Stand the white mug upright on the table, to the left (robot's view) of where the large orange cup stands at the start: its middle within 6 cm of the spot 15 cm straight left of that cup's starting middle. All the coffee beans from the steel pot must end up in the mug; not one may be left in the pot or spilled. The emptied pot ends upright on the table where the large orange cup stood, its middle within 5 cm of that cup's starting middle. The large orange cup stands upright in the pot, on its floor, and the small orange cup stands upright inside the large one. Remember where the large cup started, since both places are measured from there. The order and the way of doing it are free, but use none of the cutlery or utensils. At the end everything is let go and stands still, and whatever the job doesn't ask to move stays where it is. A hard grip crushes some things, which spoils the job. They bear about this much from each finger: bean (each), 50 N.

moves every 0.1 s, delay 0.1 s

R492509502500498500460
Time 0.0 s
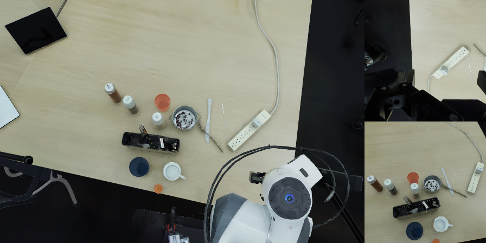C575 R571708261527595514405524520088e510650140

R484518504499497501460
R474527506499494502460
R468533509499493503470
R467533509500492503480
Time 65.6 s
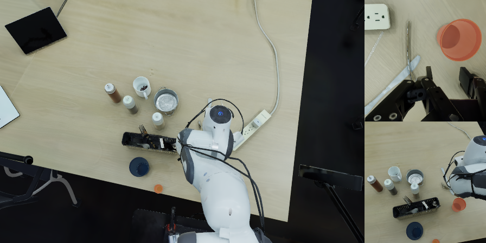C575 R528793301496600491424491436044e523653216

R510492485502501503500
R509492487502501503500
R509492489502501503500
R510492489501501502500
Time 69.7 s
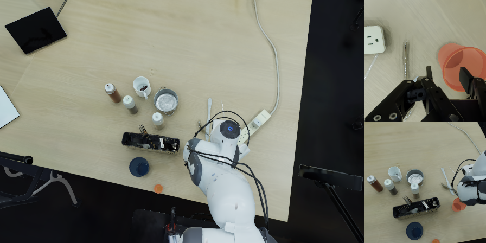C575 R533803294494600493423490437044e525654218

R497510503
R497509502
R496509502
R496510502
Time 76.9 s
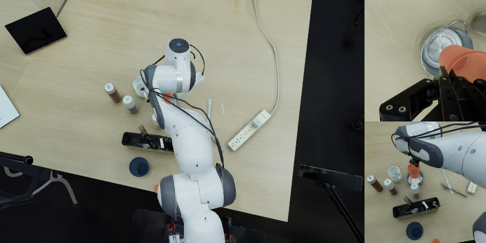C575 R487790364489599493424488436005e511696252

R499499502500501496495
R499500502
hold
hold
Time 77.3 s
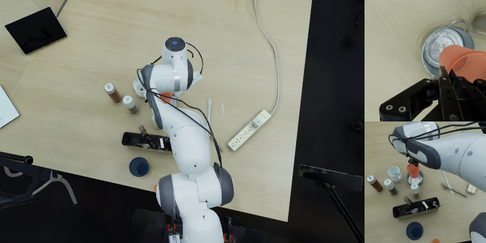C575 R487790364492599493423490437005e510698253

R503500499
R503500499
hold
hold
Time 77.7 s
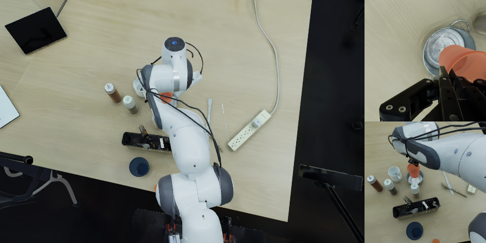C575 R487790365493600493423490437005e510699253

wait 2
R499511499
R498522499500500502495
R498532500
R499536501
R498532503
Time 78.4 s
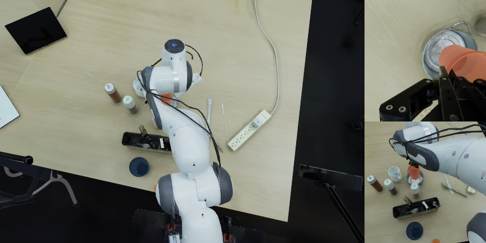C575 R487795364493599492423490437005e509700253

R498526503
R498520504
R498515505
R498512505
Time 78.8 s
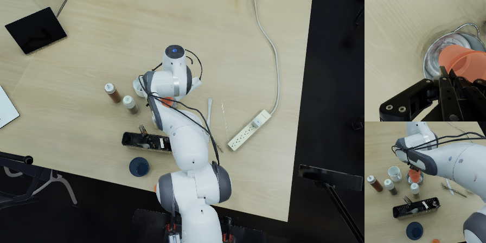C575 R487803363493599491423490437005e509704254

R498511505
R498511506
R498511506
R498512506
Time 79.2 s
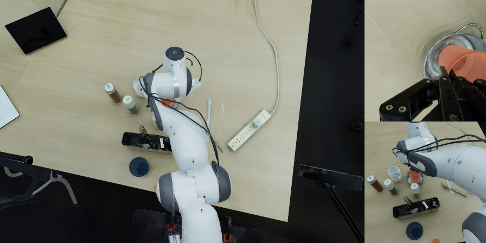C575 R487806363493599491423489437005e509706255

R498509506
R498506507
R498503507
R498502507
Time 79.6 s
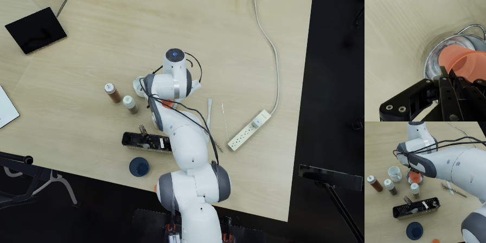C575 R487808363493599491423489438005e509707255

R498501507
R498502507
R498502505
R498502504
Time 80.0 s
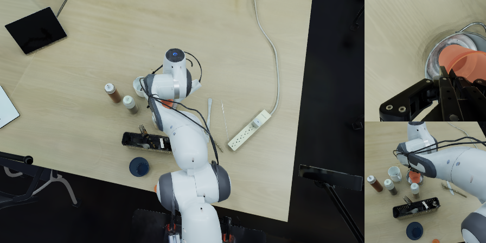C575 R487808364493599493423490437005e509707255

R499501502
hold
hold
hold
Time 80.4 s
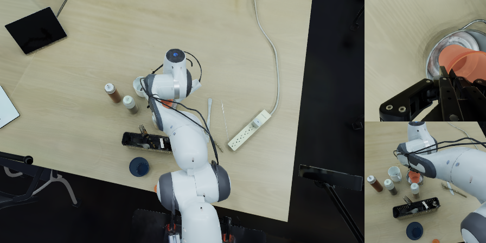C575 R487808364492599494423490437005e509708255

hold
hold
hold
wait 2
R499500499499500500527
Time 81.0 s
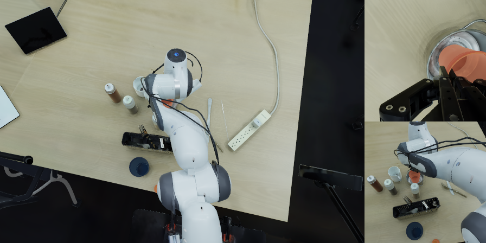C575 R487808365492599494423490437005e509708255

R499500499499500500527
R499500499499500500524
R500500498499500500514
R501489499499500500505
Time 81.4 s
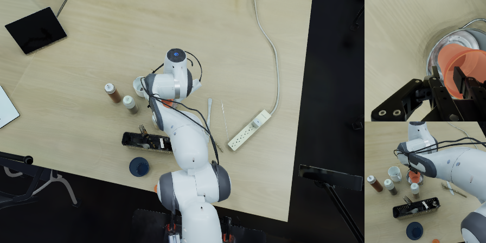C575 R487808365492599494423489437030e509708255

R502479499
R506466491
R509457481
R511459465
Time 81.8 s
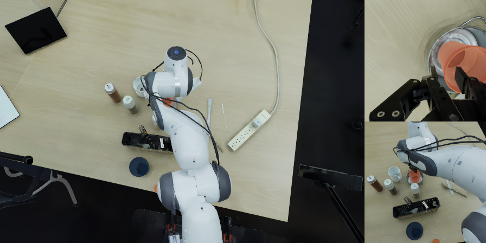C575 R487804366491599494423490437032e510706254

R511464450
R511471440
R509481447
R507484443
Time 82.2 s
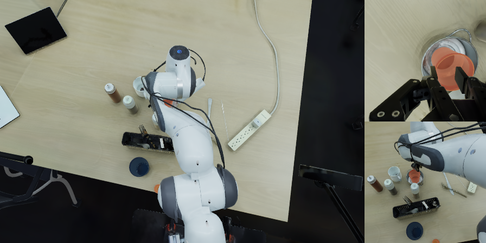C575 R490794357491599493423489437032e512690249

R506486441
R506485436
R505487447
R504485445
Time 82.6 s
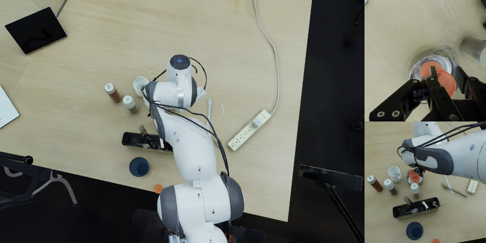C575 R490792348491599492423488437032e513679244

R503485443
R501485438
R502487449
R501487447
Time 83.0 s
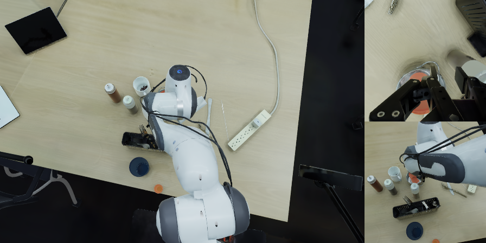C575 R490790336491599492424488437032e513670237

R499487445
R497488440
R498490450
R497490448502501498500
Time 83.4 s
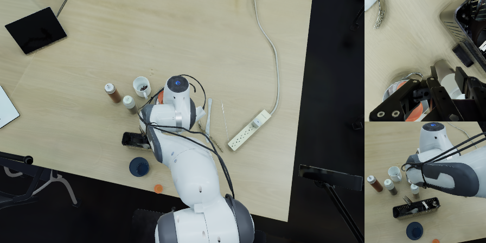C575 R488788325491599491424488436032e513662229

R496491447502502498500
R493492441502502498500
R496493452502502498500
R495494450502503499500
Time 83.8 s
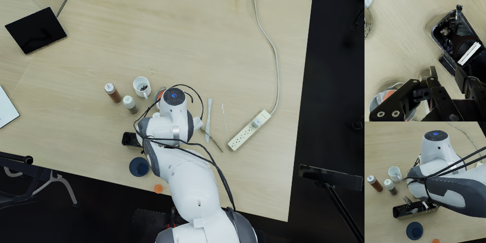C575 R486786314492599491425488435032e513656222

R494496448502503499500
R493498442502503499500
R495497452502503498500
R496499451502502498500
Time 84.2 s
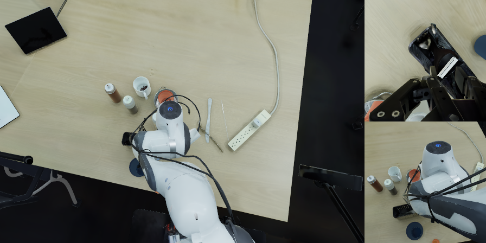C575 R483787303491599491425488436032e513652215

R496501449502502499500
R495504444502503499500
R498503454502503499500
R500504453503503498500
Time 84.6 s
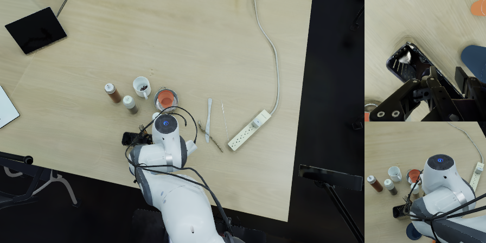C575 R480788291492599491425487435032e512649209

R501506451503503498500
R500509445503502499500
R501506455502502499500
R502507455502502499500
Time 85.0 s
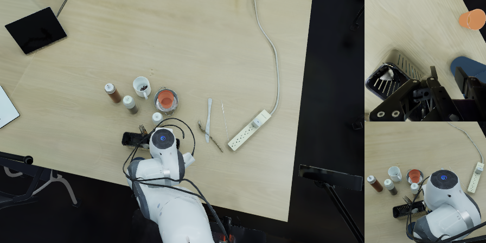C575 R478791281492599491424488436032e511647205

R504507457503502499500
R504508457503503499500
R504507459503502498500
R505504466503502498500
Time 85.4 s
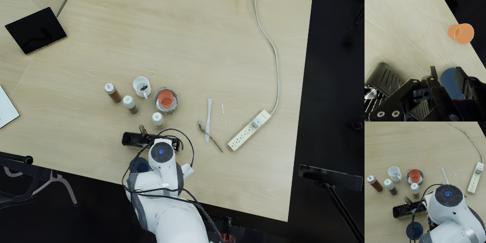C575 R477795271492599491424488436032e511646201

R505502471503502499500
R505501475502502499500
R506501477502502499500
R506501479503502499500
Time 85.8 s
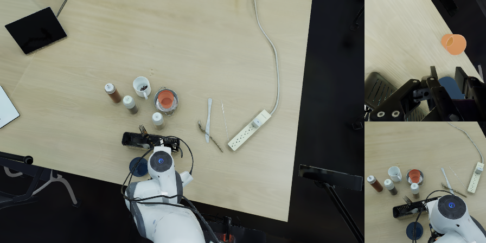C575 R477797265492599491424488436032e511646199

R505501479503502499500
R505500479503501499500
R505500479
R506499481502501499500
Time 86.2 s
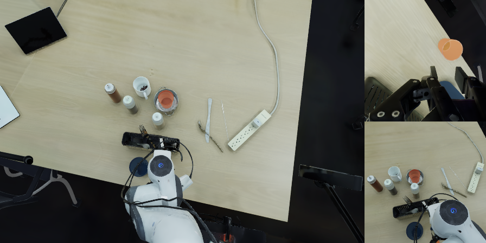C575 R476798262492599491424488436032e510645199

R506498484502501499500
R506497487503501499500
R506497489503501499500
R506497489503501499500
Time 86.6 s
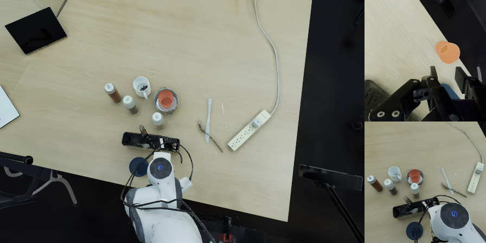C575 R476799261492599491424488436032e510645198

R507497489
R506497490
R505497493
R503497496
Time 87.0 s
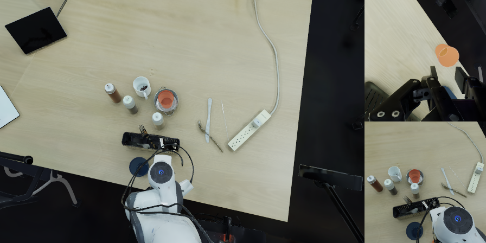C575 R477798258492599493424490436032e510645196

hold
hold
R500502502
R500502502
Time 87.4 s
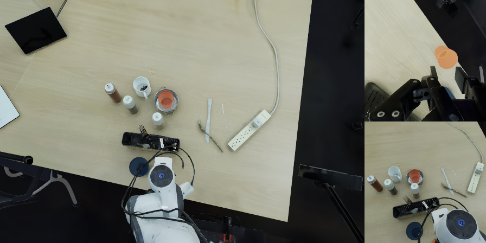C575 R478797257493600494423491436032e511644193

R499503502
R499503502
R498503501
R498503501
R498502502
R499502502
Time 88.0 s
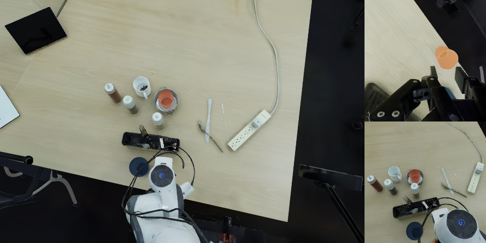C575 R478798257493600494423490437032e511644193

R499501503
R499501502
R499500502
hold
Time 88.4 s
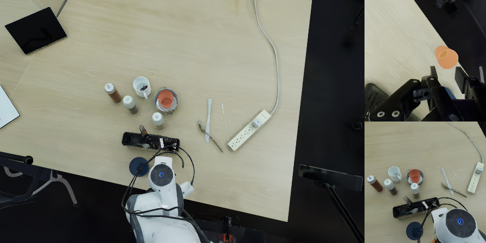C575 R478798258493600493423490437032e510644194

hold
hold
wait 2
R500508499500500500495
R500516498500500500495
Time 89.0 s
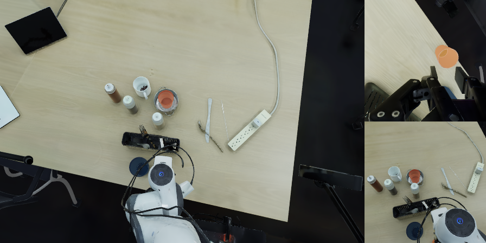C575 R478798258492600493423490437032e510644195

R500522497
R499526496
R499525496
R498523497
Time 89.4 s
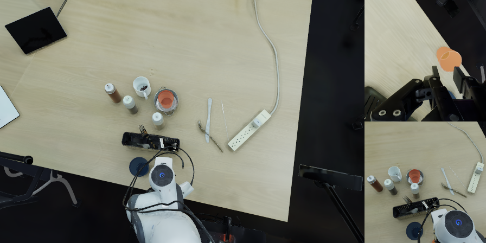C575 R478803258492599494423490437027e509646200

R498516498
R498513499
R497511500
R497510500
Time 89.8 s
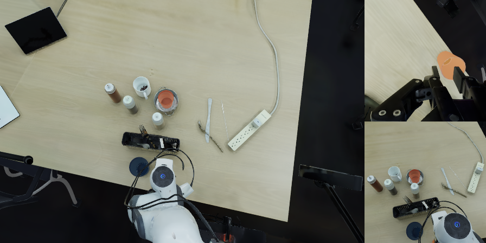C575 R478808257492599493422490438027e508648206

R498508500
R498508500
R498509500
R498510500
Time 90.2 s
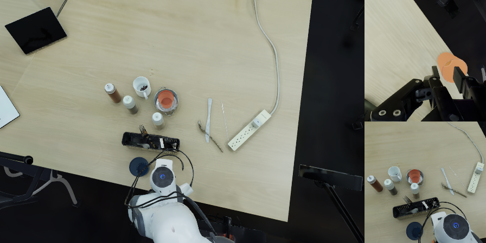C575 R477811257492599493423490437027e508650209

R498508500
R499506501
R499503501
hold
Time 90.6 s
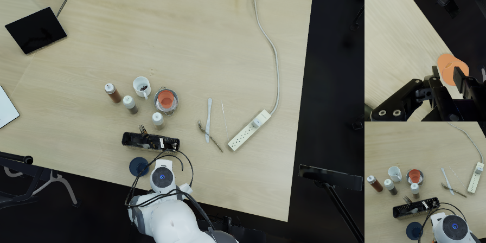C575 R477813256492599493423489437027e507650211

hold
hold
hold
hold
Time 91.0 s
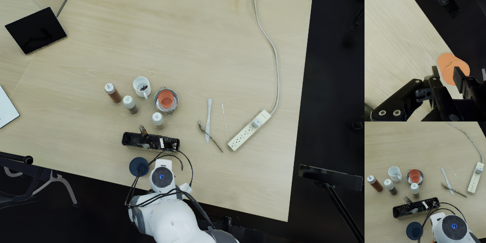C575 R477813257492599493423490437027e507651211

hold
hold
hold
R500500500500500500473
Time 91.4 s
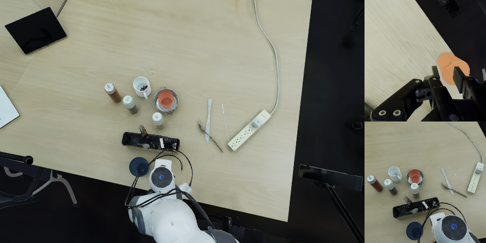C575 R477813257492600493423490437027e507651211

R500500500500500500473
R500500500500500500477
R500500500500500500487
R500500500500500500494
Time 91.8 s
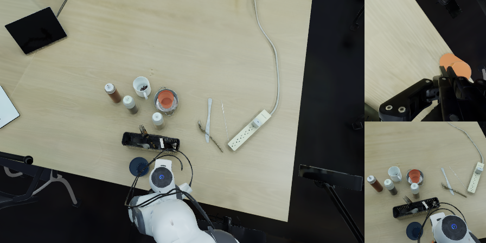C575 R477813257493600493423490437006e507651211

R500500500500500500494
R500486501500501500494
R500473502500502500494
R502453512500506500494
R503436521499509500494
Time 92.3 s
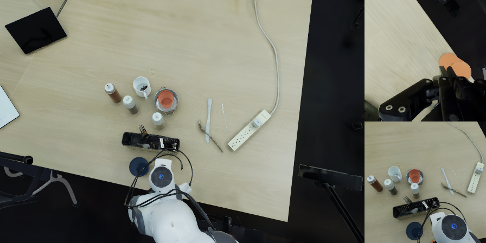C575 R477811258492600494422490438006e508650209

R507427533499512500494
R512426541500514500494
R518432547499516500494
R523440550499516499494
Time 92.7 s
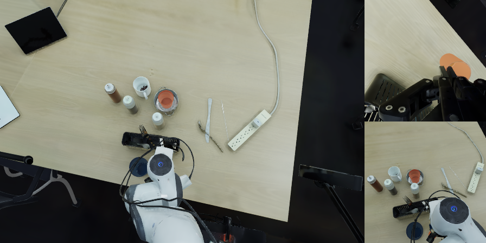C575 R477793269491600496416490447006e511645197

R523454547498515499494
R522465543497514500494
R519473539497513500494
R513482527497509500494
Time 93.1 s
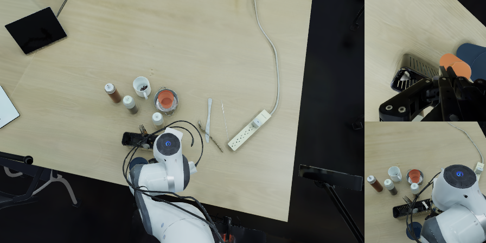C575 R483779284491600498408491461006e513644194

R512487529497509500494
R513489532497510500494
R516489538496512500494
R513491531496509500494
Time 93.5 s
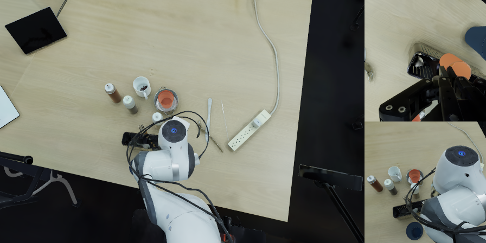C575 R487774294491600500405491471006e514645197

R513494534496509500494
R512496537497511501494
R512496542497512501494
R509497533497509501494
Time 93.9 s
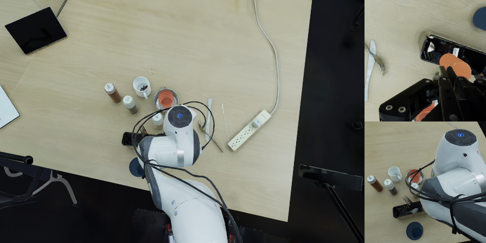C575 R491772304491600500402491483006e515647203

R508500535497510501494
R506502538497511501494
R505503544497512501494
R504503535496509501494
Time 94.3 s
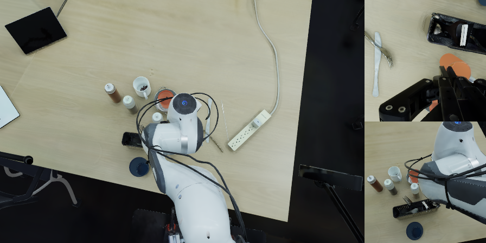C575 R493772315491600502401491494006e516650211

R501505537496509501494
R498507540497510501494
R495507546497512501494
R495506536497509501494
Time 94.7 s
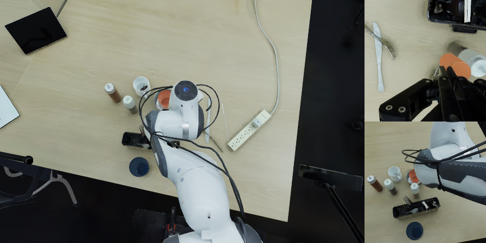C575 R494774327491600503401490505006e516655220

R492508537497509501494
R488509539497509500494
R485510543497510500494
R486508535497507500494
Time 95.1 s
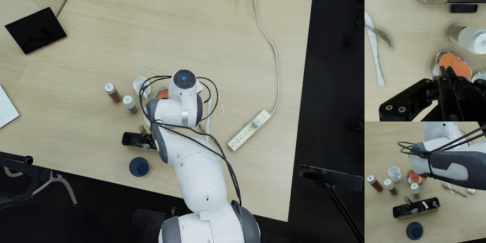C575 R493777338491600503402490516006e515661228

R484510535497507501494
R484510533497507501494
R484509532497507501494
R485508530498507501494
